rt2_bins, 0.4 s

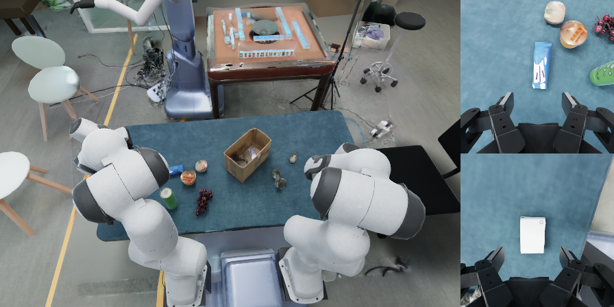R 301 -413 107, -1 0 -100, -98 -21 1, 75. L 462 471 207, 14 -35 -92, -92 -38 0, 65. Camera -181 38 1169, 56 -1 -83, -5 -100 -2

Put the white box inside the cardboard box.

0 129 129 86 128 128 128 29 128 128 128 128 128 128 60
